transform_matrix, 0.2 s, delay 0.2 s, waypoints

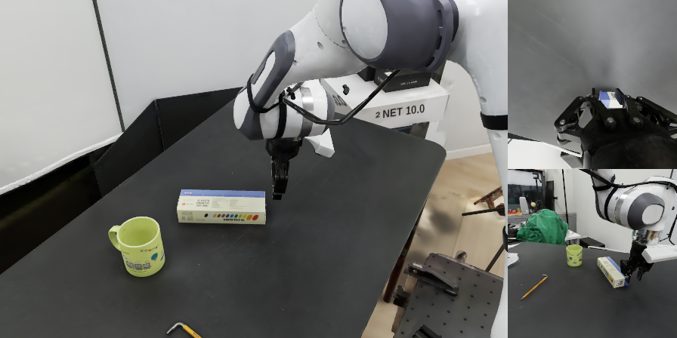R 521 -314 57, 6 4 -100, -53 85 0, 49. Camera 147 381 751, 42 -66 -63, -85 -53 0
matrix: -0.849 -0.526 0.057 0.521 -0.524 0.851 0.041 -0.314 -0.070 0.005 -0.998 0.057; gripper: 0.049

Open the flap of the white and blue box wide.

matrix: -0.852 -0.521 0.055 0.528 -0.520 0.854 0.027 -0.311 -0.061 -0.005 -0.998 0.021; gripper: 0.018
